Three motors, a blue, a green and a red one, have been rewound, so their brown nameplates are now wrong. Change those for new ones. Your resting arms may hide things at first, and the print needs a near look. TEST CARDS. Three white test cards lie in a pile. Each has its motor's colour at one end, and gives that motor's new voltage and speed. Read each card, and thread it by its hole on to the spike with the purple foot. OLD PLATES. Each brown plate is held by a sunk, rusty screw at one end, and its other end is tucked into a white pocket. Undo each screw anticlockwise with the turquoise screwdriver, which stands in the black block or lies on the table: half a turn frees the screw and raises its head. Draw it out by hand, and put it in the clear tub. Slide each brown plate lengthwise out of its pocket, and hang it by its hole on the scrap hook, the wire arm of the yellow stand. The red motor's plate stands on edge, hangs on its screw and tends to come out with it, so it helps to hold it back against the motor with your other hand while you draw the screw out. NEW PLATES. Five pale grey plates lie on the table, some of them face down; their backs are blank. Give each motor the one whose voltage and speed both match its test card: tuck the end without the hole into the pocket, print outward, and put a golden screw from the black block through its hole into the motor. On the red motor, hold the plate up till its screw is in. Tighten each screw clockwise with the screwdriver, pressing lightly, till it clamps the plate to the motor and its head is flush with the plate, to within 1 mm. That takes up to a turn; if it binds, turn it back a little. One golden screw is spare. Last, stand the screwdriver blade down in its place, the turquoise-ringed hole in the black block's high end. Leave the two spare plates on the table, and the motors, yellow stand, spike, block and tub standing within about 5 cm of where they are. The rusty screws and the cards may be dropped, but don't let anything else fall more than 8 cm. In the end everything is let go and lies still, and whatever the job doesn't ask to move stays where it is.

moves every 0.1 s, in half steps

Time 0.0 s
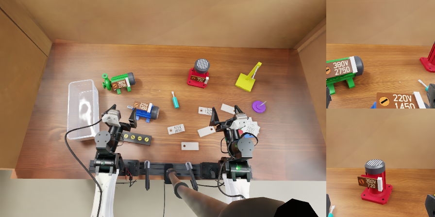C569 R563679323487497599599507513095 L454688327523509597597486479095

L527510511492496500490
L553518521482490503490
L553530529474480503495
L532522536474464505490
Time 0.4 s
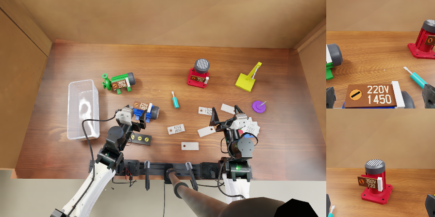C569 R563679323487497599599507513095 L468695328529522593596486474083

L526498543484458503490
L528488543488460501495
L534492542486462499490
L542490542488464497490
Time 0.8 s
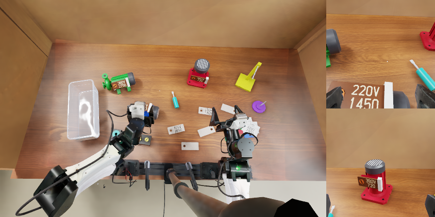C569 R563679323487497599599507513095 L477700334515537592599491488069

L548486542490468494495
L552494540488470495490
L560492541488470495490
L564494539488474493495
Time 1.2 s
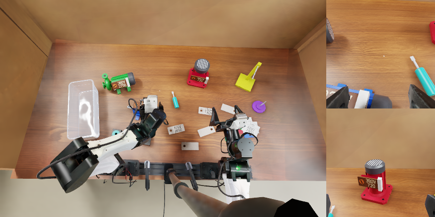C569 R563679323487497599599507513095 L487704339502550586600495500057

L566496539490474492491
L570498539488476493491
L570502537490476492495
L572508537490478490495
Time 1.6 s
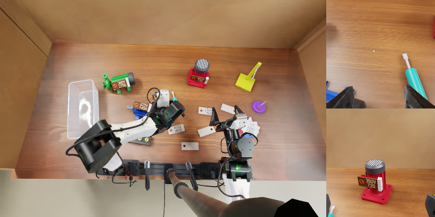C569 R563679323487497599599507513095 L497708343492561579600499510047

L572516537490478490500
L568520535490480492500
L564528531492482492500
L559530527492484492500
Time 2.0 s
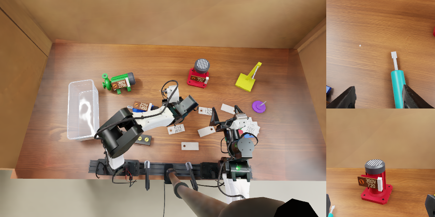C569 R563679323487497599599507513095 L506714348485567572598502519044

L553532521494488492500
L547528518494490492500
L533524512498492494500
L522520509500494494500
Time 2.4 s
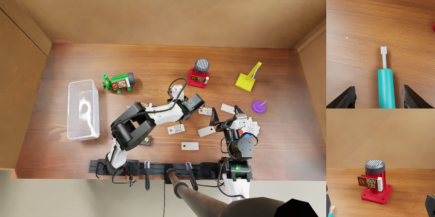C569 R563679323487497599599507513095 L511720350482571568597502524044

L516518505
L516514507
L516512509
L516514507
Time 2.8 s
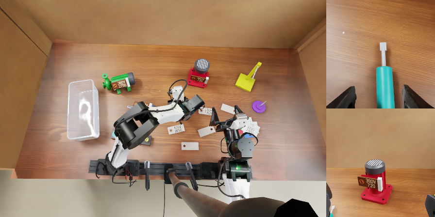C569 R563679323487497599599507513095 L512723350482572567597502525044

L514514505
L512516505
L510510504
L508506502
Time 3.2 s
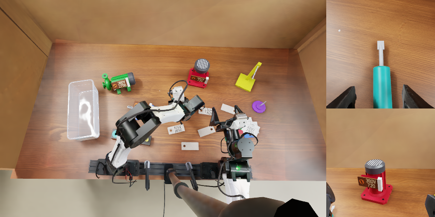C569 R563679323487497599599507513095 L513725350482571568597501525044

L508504502
L508504502
L508504502
L506502502
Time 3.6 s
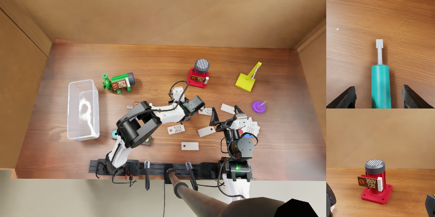C569 R563679323487497599599507513095 L513726350482571568597501525044

L504498504
L502496504
L502494504
L502494504
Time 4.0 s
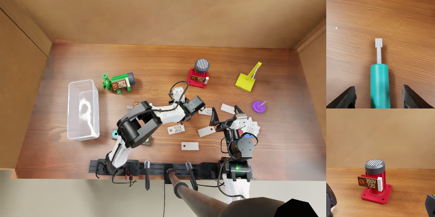C569 R563679323487497599599507513095 L513726350482571568597500525044

L502494504
L500496504
hold
hold
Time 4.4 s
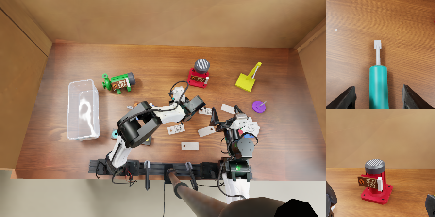C569 R563679323487497599599507513095 L514726351482571568597500525044

hold
L500510500
L500520498
L498520498
L494524494
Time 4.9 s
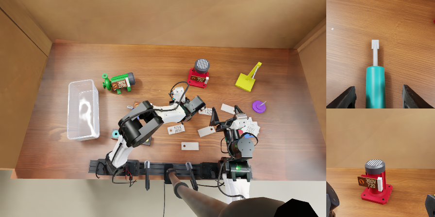C569 R563679323487497599599507513095 L514727351483570569597499525044

L494524494
L492528492
L488530491
L488532491
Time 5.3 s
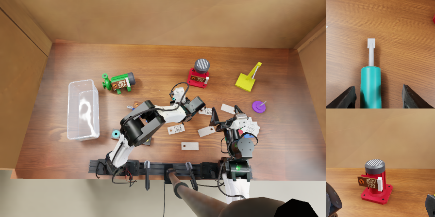C569 R563679323487497599599507513095 L515729352484570570597497525044

L485532489496500506500
L483532487496500506500
L483526487496500506500
L483520487496500506500
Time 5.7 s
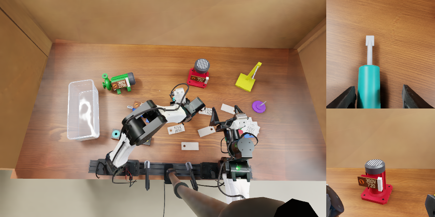C569 R563679323487497599599507513095 L516731352484570570597498525044

L483518487496500506500
L483518487496500504500
L483516487496502504460
L483516487494502504460
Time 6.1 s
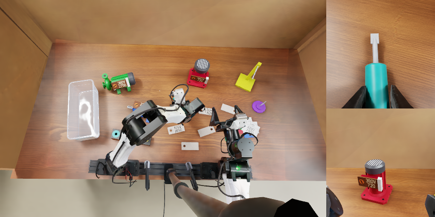C569 R563679323487497599599507513095 L515732352483569570597498525021

L488512491496500504479
L488512491494500504479
L488512491494500504479
L490510492
L492510492
L494510492
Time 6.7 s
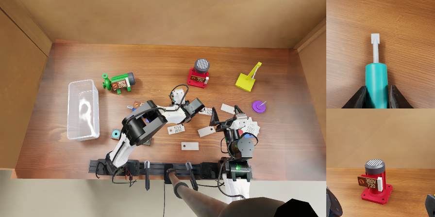C569 R563679323487497599599507513095 L515732352483569570597498525022

L494510492
L494510492
L496508494
L498508496
L500508496
L500508496
L500508496
L500508496
L500508496
L500508496
L500508496
L500508494
L500482494
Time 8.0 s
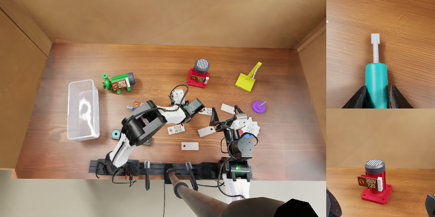C569 R563679323487498599599507513095 L514732351482570569597500525021

L500454496
L492428494494508500490
L494404498492514498490
L488388497488522499490
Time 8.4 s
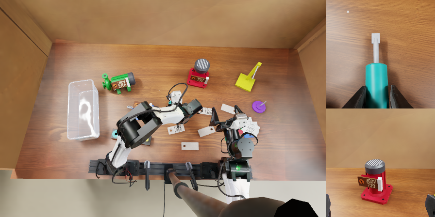C569 R563679323487498599599507513095 L508729344478577560597513520021

L480378501488524501490
L472382501486528503490
L470390499484530505490
L470394497484532507490
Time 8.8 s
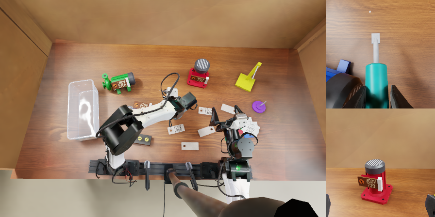C569 R563679323487498599599507513095 L498717338477585548597524504021

L472392499484532505490
L476388503486534503490
L480380509488534501490
L480378509490534498490
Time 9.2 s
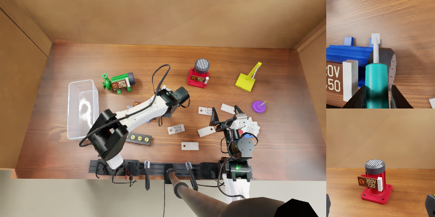C569 R563679323487498599599507513095 L488707331473591532593534483021

L478382507490534498490
L476386507488534501490
L474388505488534501490
L472398507490534500490
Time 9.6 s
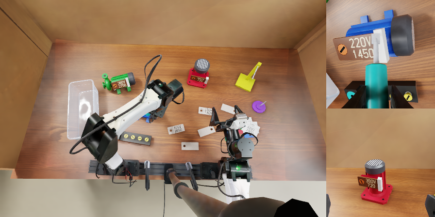C569 R563679323487498599599507513095 L479696325468593517585536462021

L470410505490534498490
L468428506490534500490
L466442504490534500490
L462456502490536502490
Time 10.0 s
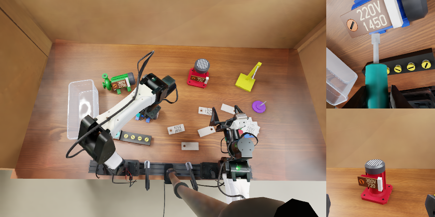C569 R563679323487498599599507513095 L471690320463593505575533443021

L460466500490536502490
L454482496488536507490
L447494491485536511490
L445500491483536511490
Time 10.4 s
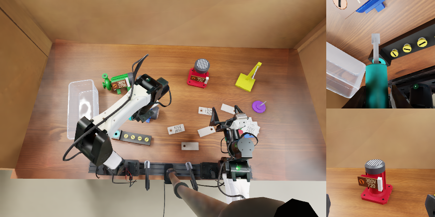C569 R563679323487498599599507513095 L463692315457590496563527427021

L444500495485536513490
L444500495485536513490
L442500495485536513490
L442502495485536515490
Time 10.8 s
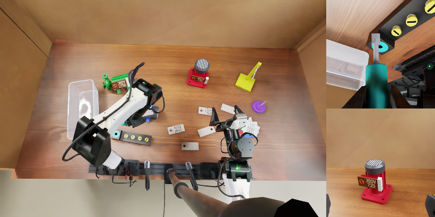C569 R563679323487498599599507513095 L454696309448584486548516414021

L442502497485538515490
L442504497485538515490
L442504499487536515490
L461498512496528508490
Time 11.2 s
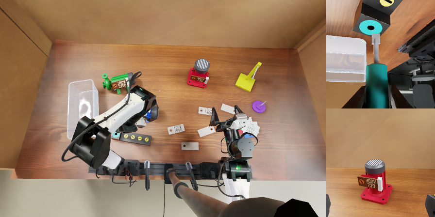C569 R563679323487498599599507513095 L444699302437575480533502406021

L469500520500526506490
L473504523502524504490
L473508519502522504490
L479504523506518502490
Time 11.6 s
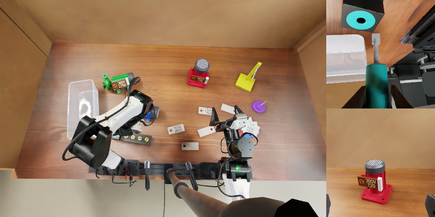C569 R563679323487498599599507513095 L439702299432570479524494403021

L487504529512514499490
L496506532516510497490
L498506532518508497490
L500506532518506497490
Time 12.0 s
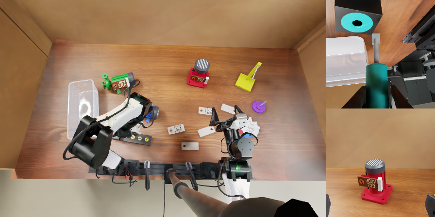C569 R563679323487498599599507513095 L438704299431569480521492402021

L500508532518504497490
L502508534516504497490
L502504532516504497490
L502500532516504499490
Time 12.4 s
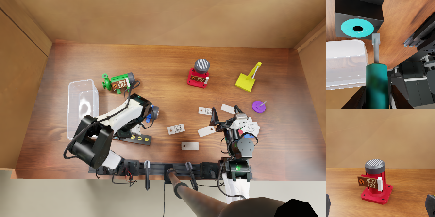C569 R563679323487498599599507513095 L437706299431570481520493402021

L502496532516504499490
L502496534516504497490
L504496534516504497490
L504496534516504497490
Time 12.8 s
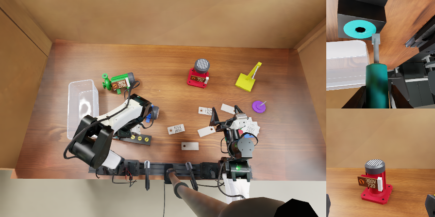C569 R563679323487498599599507513095 L437707300431570482520494402021

L503494528514502499490
L503492524512502497490
L505492520510500498490
L505494514506500498490
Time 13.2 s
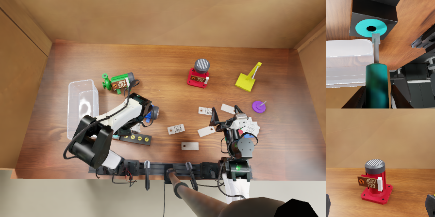C569 R563679323487498599599507513095 L437706302431570485519498402022

L504496506
L502498502
hold
hold
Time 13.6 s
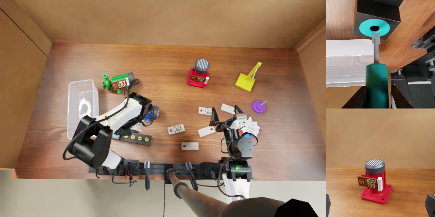C569 R563679323487498599599507513095 L438706303431571486519499402022

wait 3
L500504500
L500506500502500498490
L500506500
L498504496
L498506494
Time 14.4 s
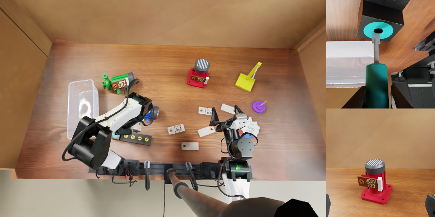C569 R563679323487498599599507513095 L438706304432572488519501402022

L498510494
L498514494
L496516492
L493512488494500502490
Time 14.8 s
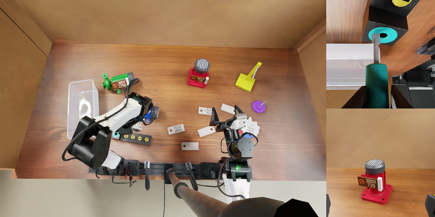C569 R563679323487498599599507513095 L439707305433573490519503402022

L493510484492500504490
L493510484490500504490
L493510486492500504490
L493510486492500504490
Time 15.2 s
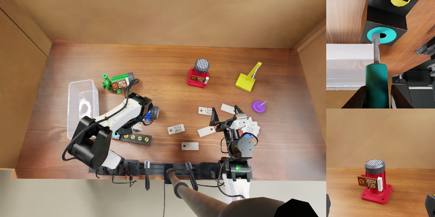C569 R563679323487498599599507513095 L438707304433573489519502402022

L493508488492500504490
L496506490494500502490
L496506492494500502490
L498506492
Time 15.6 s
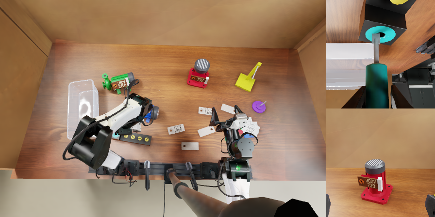C569 R563679323487498599599507513095 L438707304432572489518502402022

L498506492
L500506492
L500506492
L500506492
L500506492
L500506492
L500506492
L500502492
L500500492
L500498492
L500496492
L500494492
L500490492
L500492494
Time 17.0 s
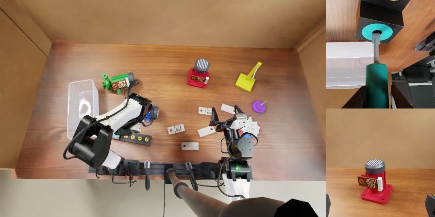C569 R563679323487498599599507513095 L437707303431571487518500402022

L502492498
L502494498
L502494498
L502494498
L502494498
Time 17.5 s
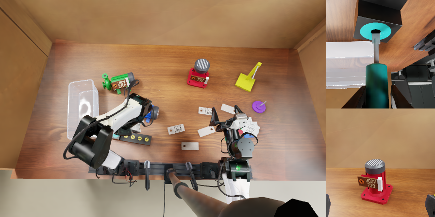C569 R563679323487498599599507513095 L437707303431571487518499402022

L502494500
L502494502
L502496504
L502496504
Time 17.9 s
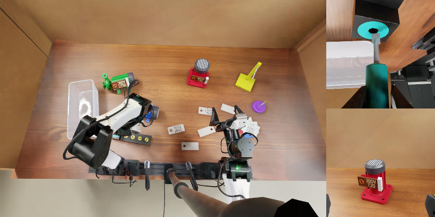C569 R563679323487498599599507513095 L437707303431571486519499402022

L502496504
L502496504
L502498504
L502498504
L502498504
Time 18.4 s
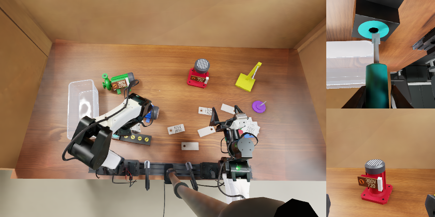C569 R563679323487498599599507513095 L437706303431572487519499402022

L502500504
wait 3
L500504502
L500508502
L500512502
L500514502
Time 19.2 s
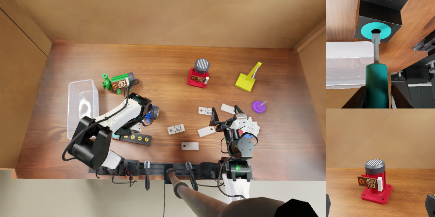C569 R563679323487498599599507513095 L438707303432572487519500402022

L498512498
L498512496
L498510496
L496510496
L496510494
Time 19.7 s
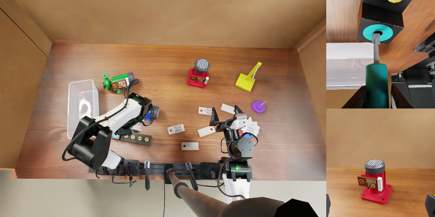C569 R563679323487498599599507513095 L438707304432573488519501402022

L496510494
L496508494
L496508492
L496506494
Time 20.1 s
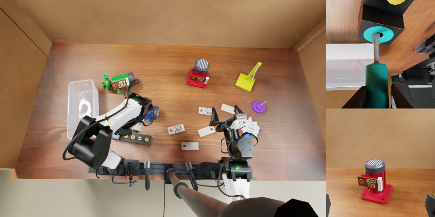C569 R563679323487498599599507513095 L438707304432573488519501402022

L496506494
L496506494
L498506494
L498506494
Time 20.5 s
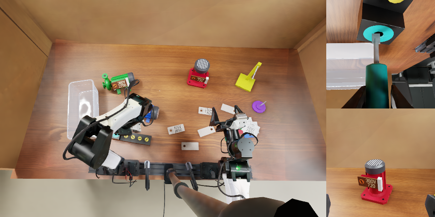C569 R563679323487498599599507513095 L438707304432572488518501402022

L498504494
L498504494
L498506494
L500506494
L500504494
L500504494
L500504494
L500502494
L500498494
L502494496
L502490496
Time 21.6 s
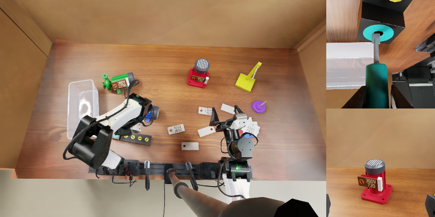C569 R563679323487498599599507513095 L437707304431572488518501402022

L502490496
L502490498
L502492500
L502492500
L502490500
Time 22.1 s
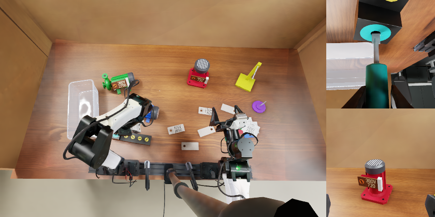C569 R563679323487498599599507513095 L437707303431572487518499402022

L500490502
L502492504
L502494506
L504494506
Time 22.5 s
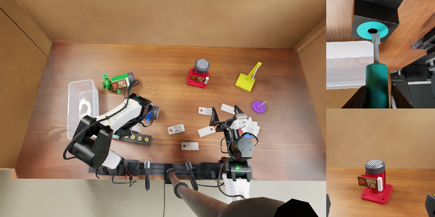C569 R563679323487498599599507513095 L437707302431571486518498402022

L504494506
L504496506
L502498504
L502498502
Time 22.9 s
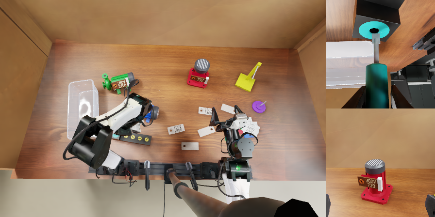C569 R563679323487498599599507513095 L437706303431571486518499402022

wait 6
L500502502
hold
hold
L500504500
L500508502
L500512500
